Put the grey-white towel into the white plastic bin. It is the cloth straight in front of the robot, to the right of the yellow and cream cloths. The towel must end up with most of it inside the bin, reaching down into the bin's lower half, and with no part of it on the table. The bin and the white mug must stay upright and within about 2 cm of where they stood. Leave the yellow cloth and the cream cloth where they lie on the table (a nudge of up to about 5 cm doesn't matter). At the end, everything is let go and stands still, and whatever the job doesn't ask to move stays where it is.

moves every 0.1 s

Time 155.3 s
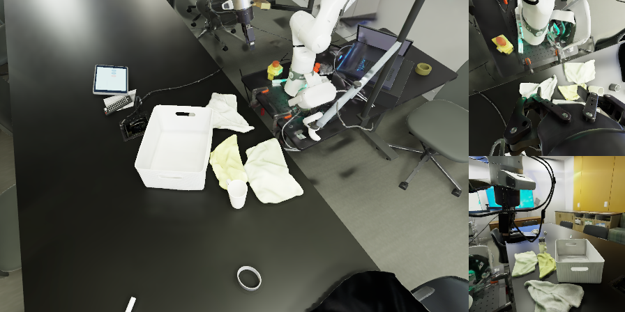C553 R520686542523595480516476404090e622604578

R495510493501501501500
R490520486502502502500
R482535475504504503491
R477546466505505504491
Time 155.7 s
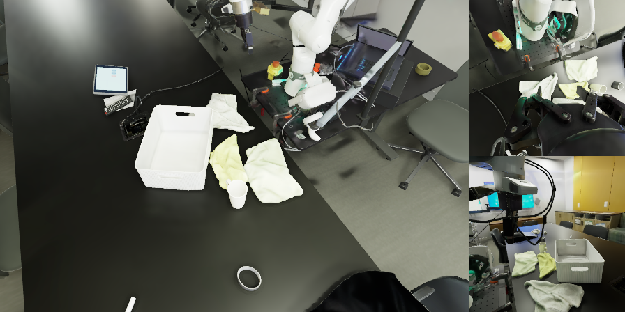C553 R518690539520596480515477404088e621604577

R472556458507506504487
R469562455507507504494
R468566454508507503489
R467569455507507503494
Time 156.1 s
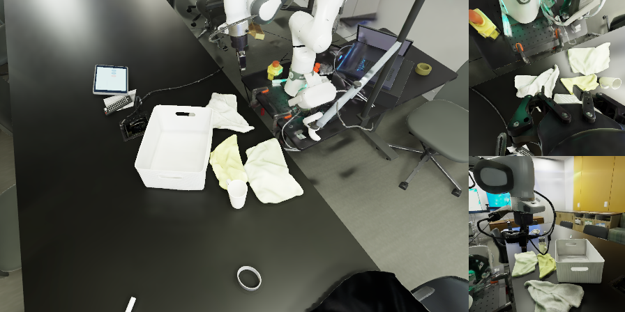C553 R509708526511598487511485402071e607598571

R468572458507507503489
R469575460507508504494
R472579464507508504490
R475581467507508504495
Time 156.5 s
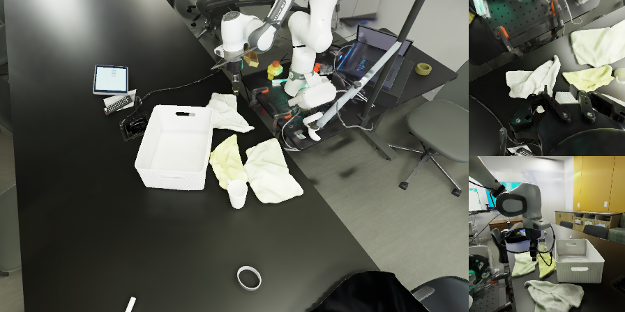C553 R502726516505600492505492400061e589594561

R478583472508507504500
R479584476508507504500
R482579480505505502500
R485574483503503501500
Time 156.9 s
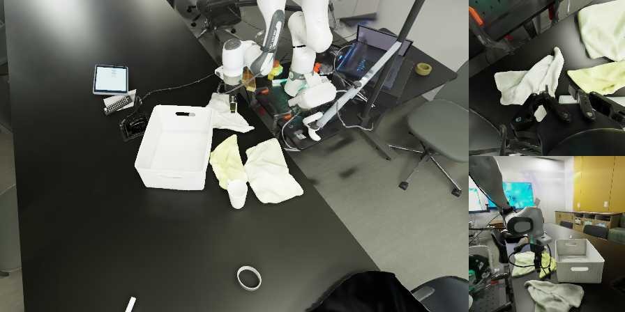C553 R499749510500600499499499400057e566597549

R487561487
R488550491
R489532494
R490518495
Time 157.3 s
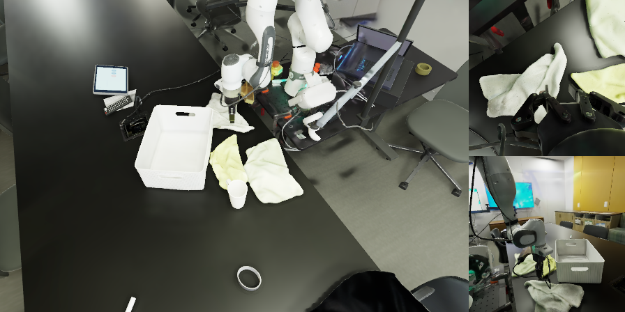C553 R497765508501600500498500400057e550605541

R491508496
R492503496
R493501497
R494502497
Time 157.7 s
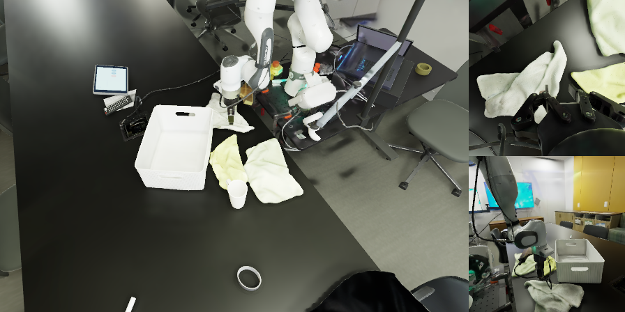C553 R496766508501600500498500400057e549606540

R496502498
R497503499
R499502499
hold
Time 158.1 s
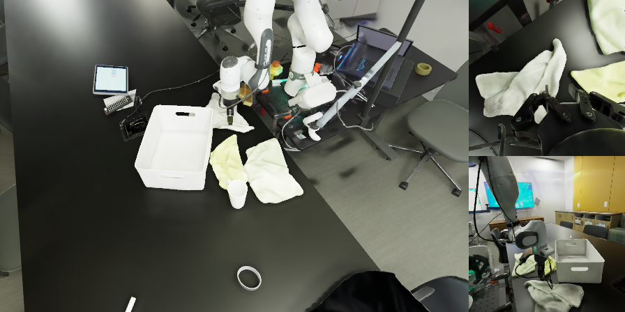C553 R495767507500600501497501400057e548606539

hold
hold
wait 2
R498508501
R496517501
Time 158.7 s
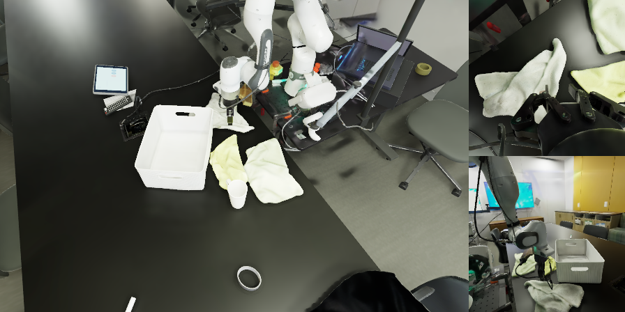C553 R495767507500600501497501400057e548607539

R496527501500499499500
R496535500
R497536499
R496534499
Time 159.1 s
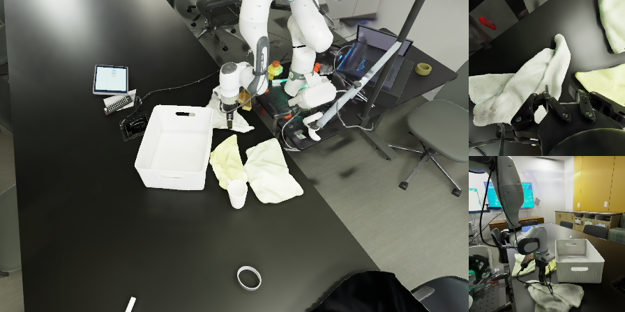C553 R495776508500600501497501400057e541612536

R497527499
R497520499
R497512499
R497506499
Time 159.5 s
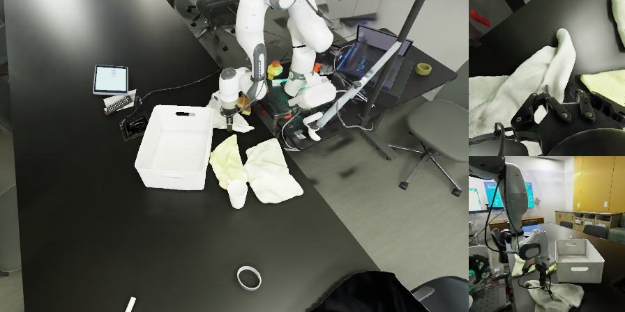C553 R494782508501600501498501400057e537617533

R498502499499499501460
R498500499499499501460
R499500500500499500460
R501501500500499500460
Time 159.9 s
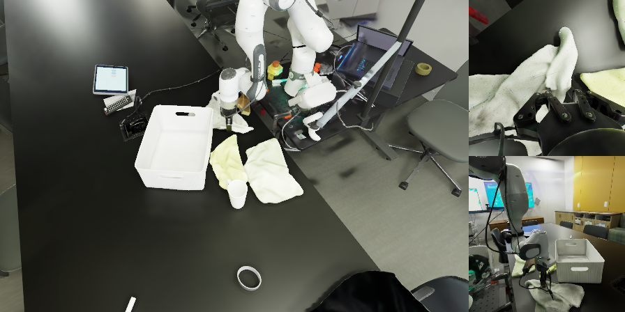C553 R493782507500600500498500400045e536617533

R502501501500499500460
R502502501500499499460
R502502503500499499463
R503503505501500499468
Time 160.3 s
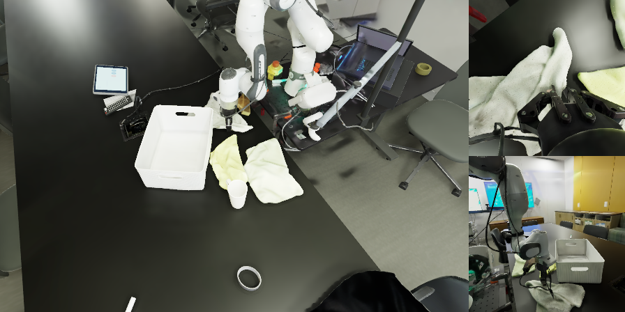C553 R493781506499600500498499400026e537617533

R504504506501500498474
R504504506501500498475
R504504506501500498475
R504504506
R504504506
R504504506
R505494508
R506483511
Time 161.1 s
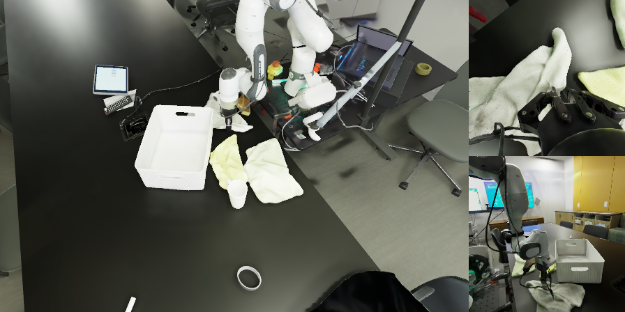C553 R493781506499600500498500400026e537616533

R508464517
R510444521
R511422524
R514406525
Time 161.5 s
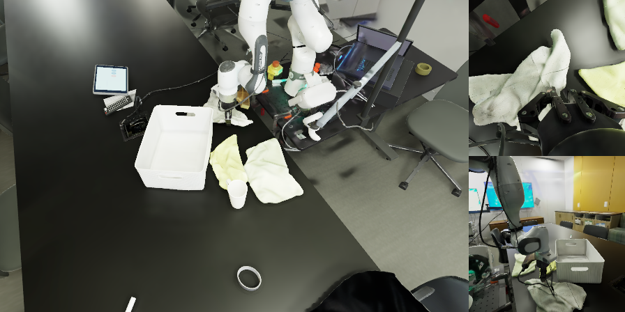C553 R493771511500600501497501400025e545609539

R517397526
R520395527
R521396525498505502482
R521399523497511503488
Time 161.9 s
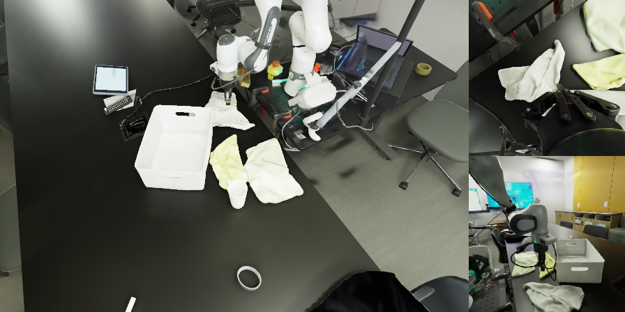C553 R493743517500600501494501400002e568597551

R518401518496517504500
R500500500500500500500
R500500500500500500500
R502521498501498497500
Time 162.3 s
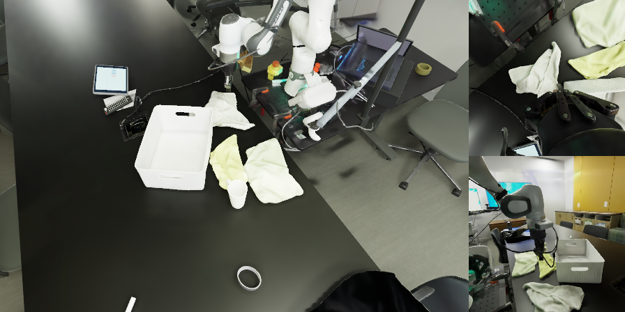C553 R494729519497600499487499401000e584594558

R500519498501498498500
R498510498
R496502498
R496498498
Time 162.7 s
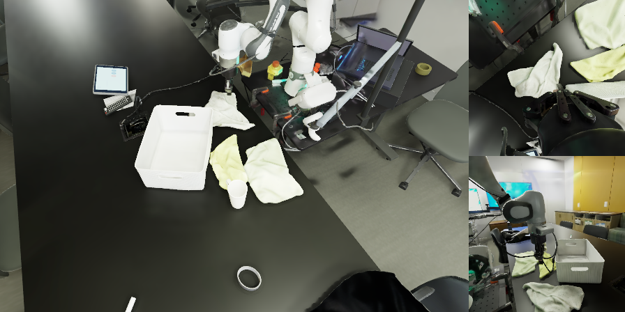C553 R494733519499600500487500401000e579594556

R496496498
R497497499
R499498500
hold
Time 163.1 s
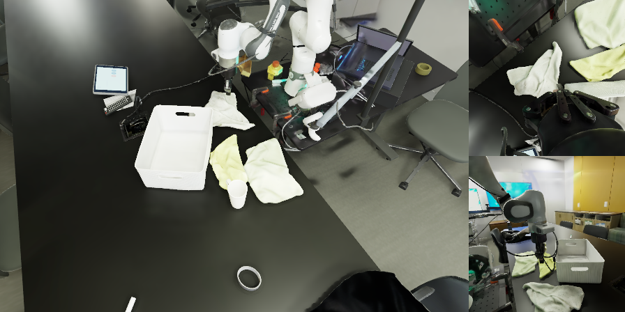C553 R493733519498600500488500401000e579594556

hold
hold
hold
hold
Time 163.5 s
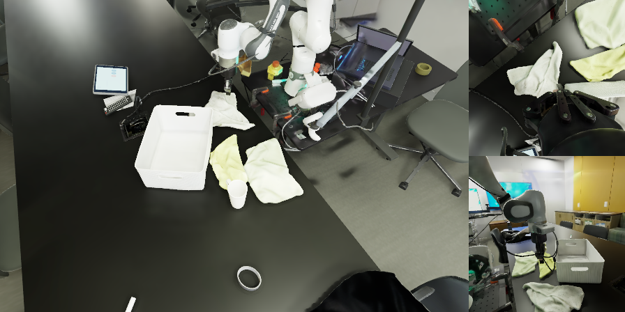C553 R493733519498600500489500401000e579594556

R501514495500500499517
R501527491500501499517
R501550485500501498540
R501568482500502498532
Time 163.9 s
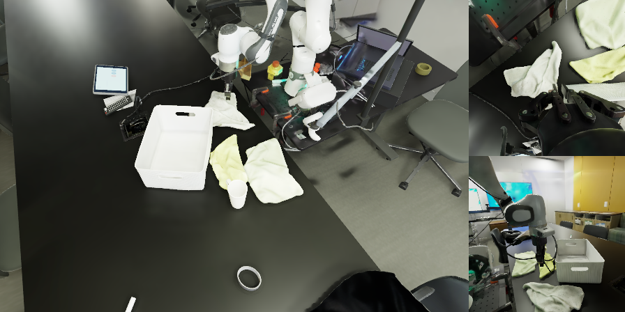C553 R493739517498600500490500400025e573596553

R501577483501503497536
R501580484501504497527
R499568487501504497518
R497557489500503498509
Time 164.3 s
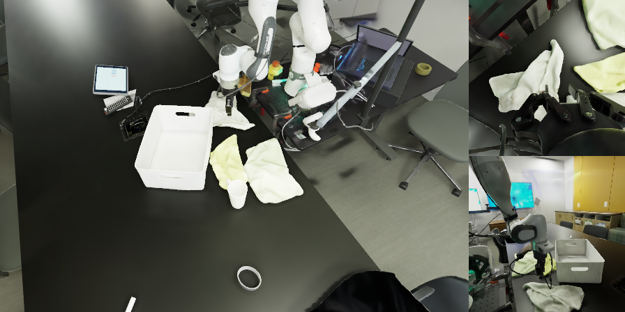C553 R495759514501600500489500401057e555602546

R495536492
R494520495
R495509497
R496503498
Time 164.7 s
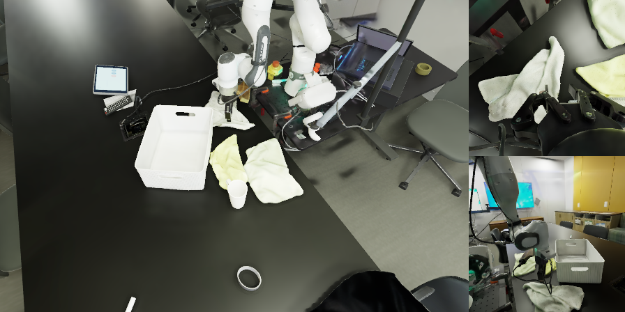C553 R494766512502600499489499401057e547606543

R497501498
R498501499
R499502499
R500502499
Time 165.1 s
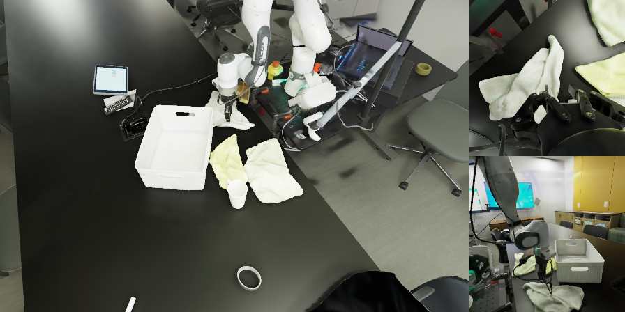C553 R494766512501600500487500401057e547606543

hold
hold
hold
hold
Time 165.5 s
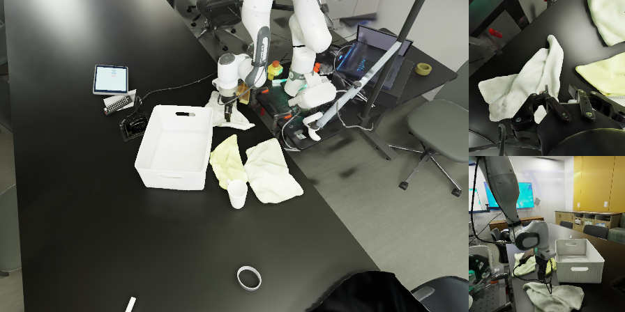C553 R494767512501600500487500401057e547606542

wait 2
R499508500
R498517500500501501500
R498528500500502501500
R498535499501503500500
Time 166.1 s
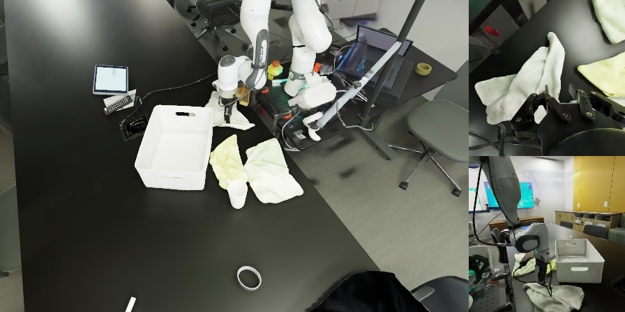C553 R493769512500600500486500401057e545608541

R498536498
R497533498
R497526498
R497520499
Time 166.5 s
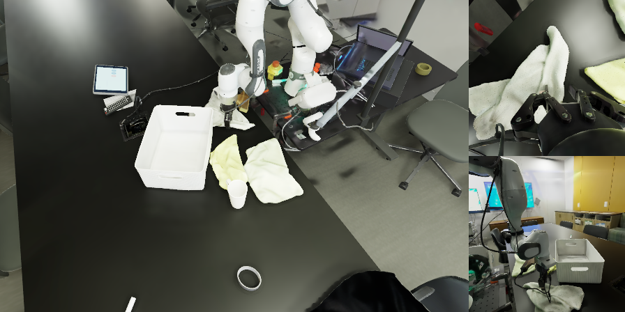C553 R493780512501600501484501401057e537615536

R498511499
R498505499
R498501499500500501460
R499500499500500501460
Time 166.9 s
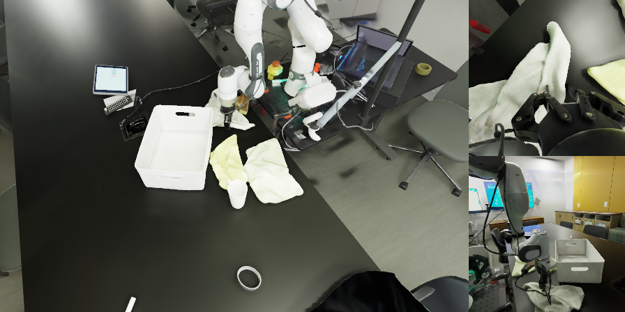C553 R493782512501600501484501401054e535617535

R500500499500500500460
R501500498499500500460
R502501499499500500460
R502502499500500500460
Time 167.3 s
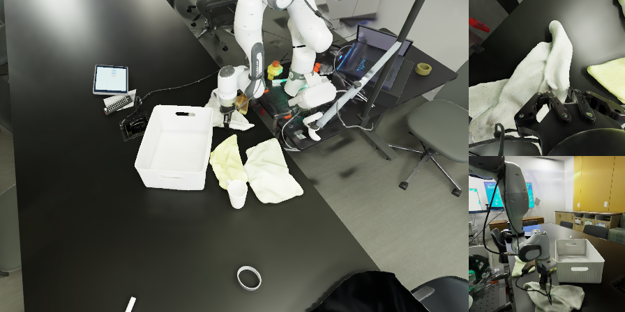C553 R492782512500600501484501401041e536617535

R503502499500500500460
R503502499
R503502499
R503502499
R503502499
R503502500
R503502500
R503502500
R503501500
R503500500
R503499500
R503498500
R503496500
R503494500
R504489501
R505484502
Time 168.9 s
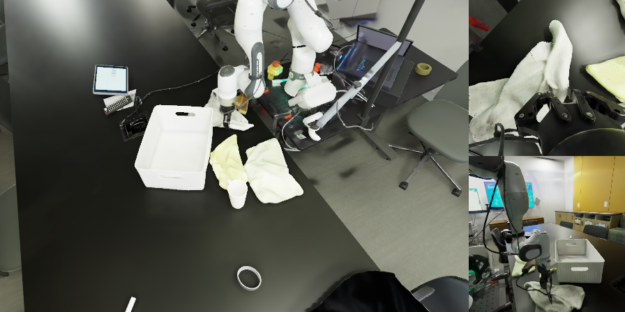C553 R491781511499600500485500401038e536616535

R507476505
R511469507500501498464
R513457510500501498467
R514447512500500498467
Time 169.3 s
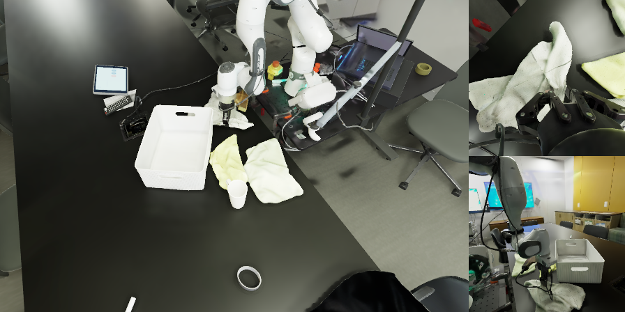C553 R491775512498600500484500401034e541612538

R515434514500500498467
R517427516
R519418518
R521412520
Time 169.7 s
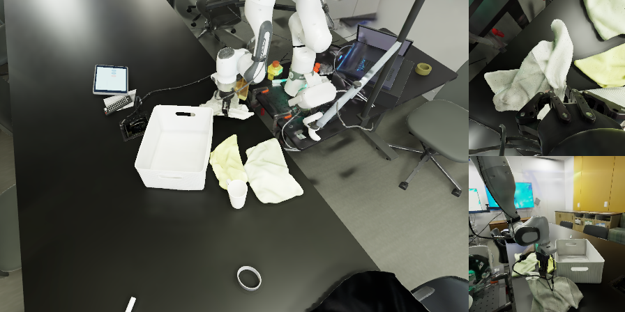C553 R491760514499600501483500401034e552603544

R523409521
R524408521500499499490
R523408519498507500490
R522410517497514502490
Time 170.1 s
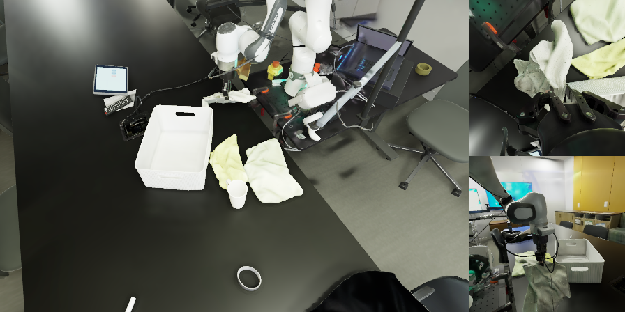C553 R492735517499600501481501402034e576595555

R519411513496520503490
R517413511496523504490
R514416505496524504476
R509417501496525504483
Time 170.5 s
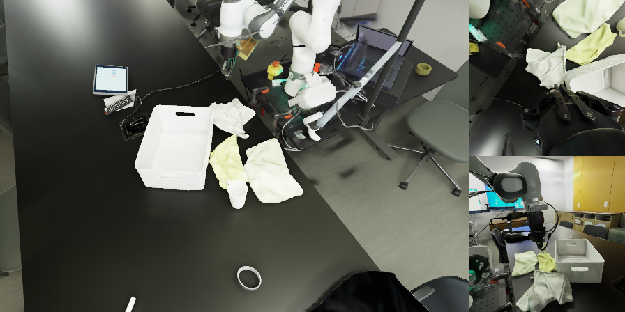C553 R493706520492600498458495409006e600595564

R504423496496524503489
R501428494496522503500
R499438491497520501500
R498447490497518500500
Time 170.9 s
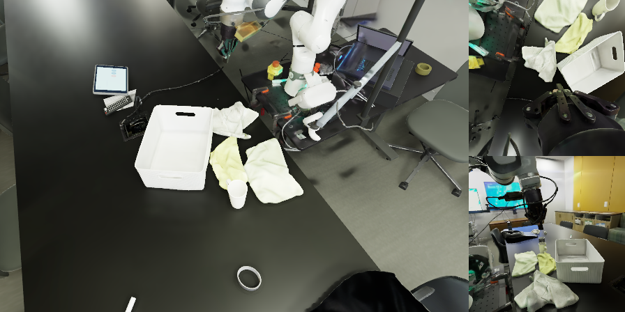C553 R490684518485599497439488421001e610597566

R498457489498515499500
R497464489498513499500
R501477492499508498500
R504488495499505497500
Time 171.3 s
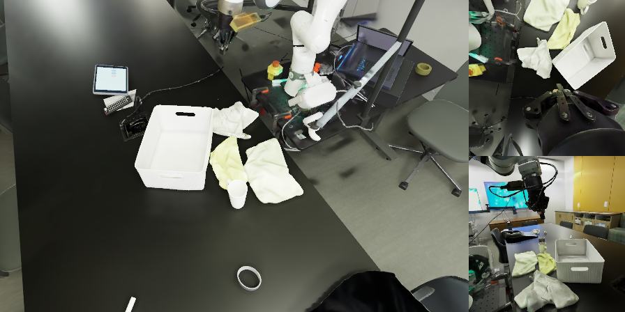C553 R488674515482598497431485429001e611598564

R506496497499502496500
R507500498500501496500
R507501498500501496500
R507500497500500496500
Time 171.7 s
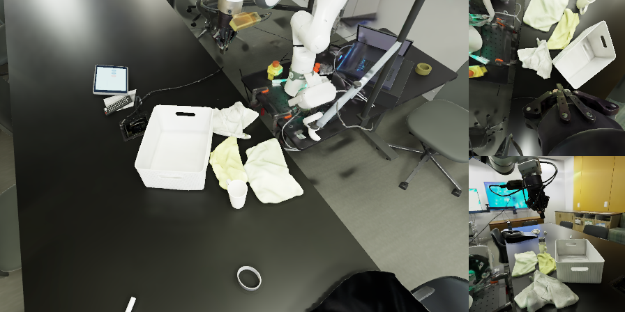C553 R488673515483598497430485430001e611598564

R506500497500500497500
R503499498
hold
hold
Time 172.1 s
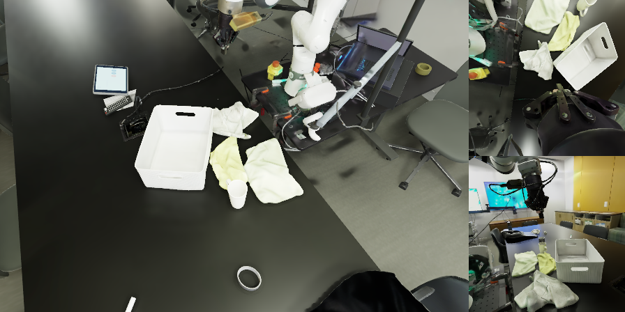C553 R489673515485599497429487431001e611598563

hold
hold
hold
R502512502500497499514
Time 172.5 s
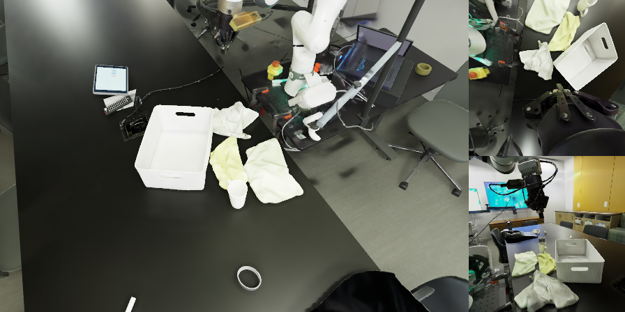C553 R489673515485599497429487430002e610597562

R503524503500495498510
R505543505501493497526
R505558507501490497517
R505572508501488497538
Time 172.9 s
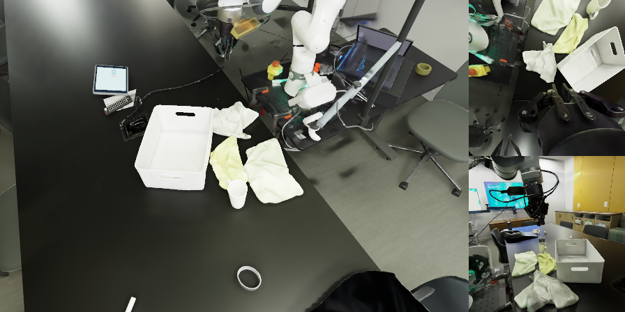C553 R491682516489599498433491426023e608597562

R507581508501487496529
R508585507501486496538
R508587506501485496530
R508585505501484496520
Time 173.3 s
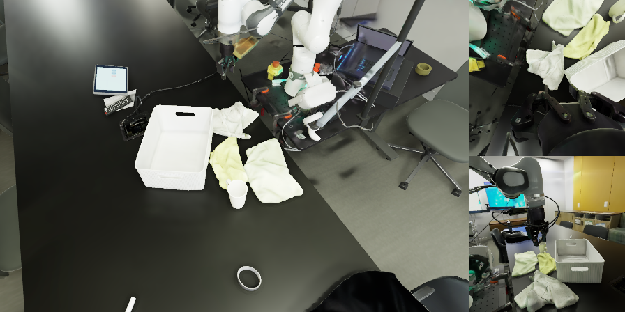C553 R493708519497600499445498416064e598595559

R509584505501484496511
R508576504501488497500
R506569504501491499500
R504554503501494501500
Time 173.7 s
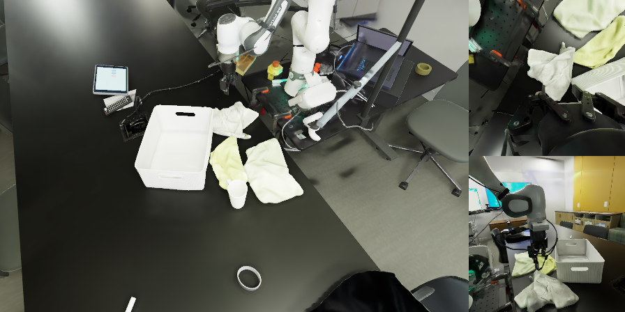C553 R496730521502600500454501411071e584594556

R503542502501496502500
R502525501501497503500
R501513501500498503500
R501505501500498503500
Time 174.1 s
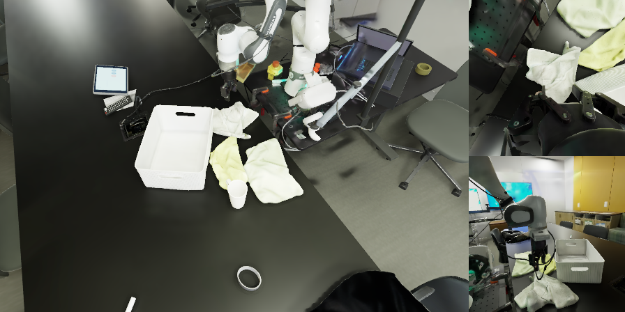C553 R496738521503600500456502410071e576595554

R501502501500498503500
R501501501500498504500
R501501500500498504500
R503501501501499503500
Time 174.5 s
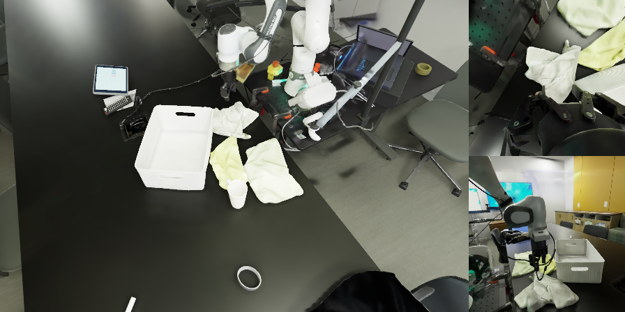C553 R495739521502600500456501410071e576595554

R504501501
R503499500
R501498500
R501497500
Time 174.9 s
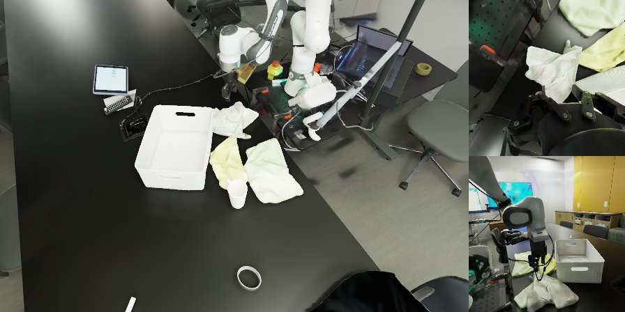C553 R496739521501600501458501409071e576595554

R500497501
R500498501
hold
hold
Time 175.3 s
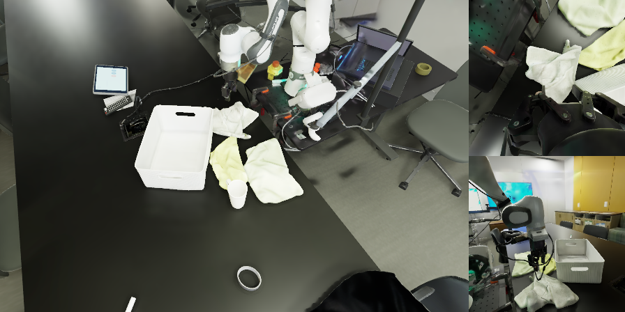C553 R496739521500600501457500410071e577595554

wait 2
R503505489505499498500
R505509478511498497500
R508515462517498496492
R508520449521498494492
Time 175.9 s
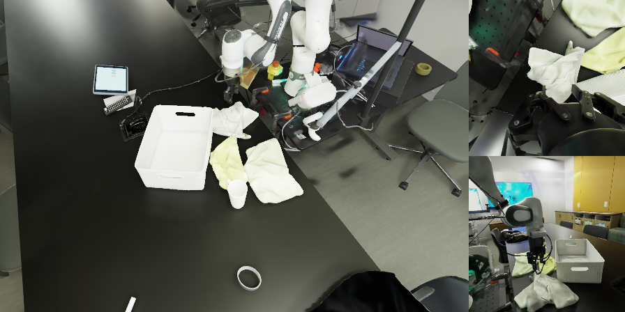C553 R499740517500599512458511410065e574595552

R506524442524498493490
R504528440525499492500
R502531440525499492492
R501533440526499492495
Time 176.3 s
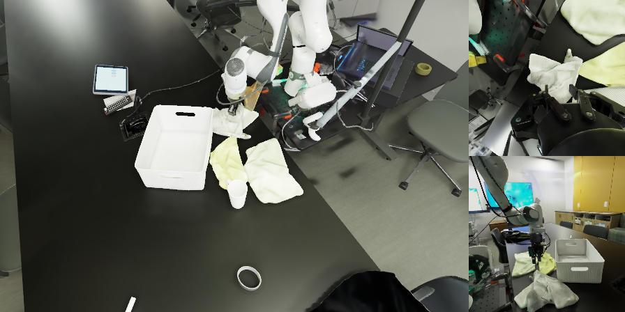C553 R503743503502594534461532414058e563599543

R500537441526499492493
R500540441527500492500
R498547447525500492500
R495553453524500492500
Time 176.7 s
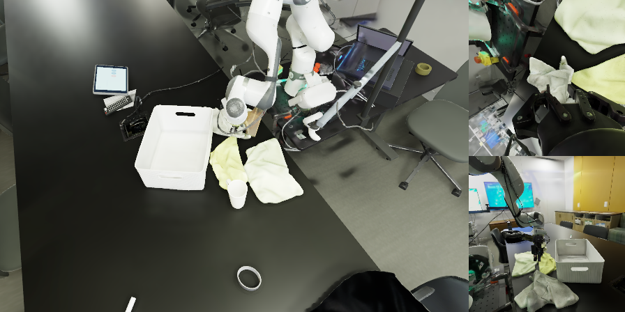C553 R505750489505582557465555424050e547613525

R492552467517501494500
R490548478511501495500
R491533487506502496500
R493517492503502497500
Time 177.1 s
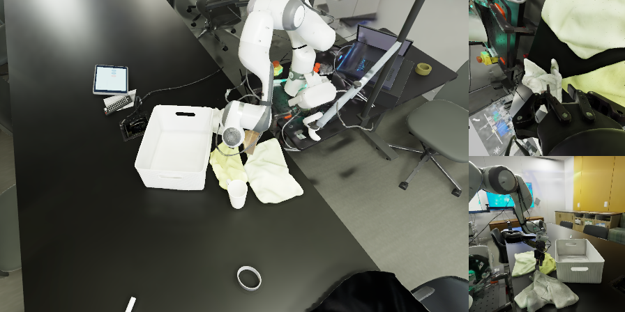C553 R503764482507573568467566432050e539630512

R496506494502501497500
R499501494501501497500
R501501495501500497500
R503502496501500497500
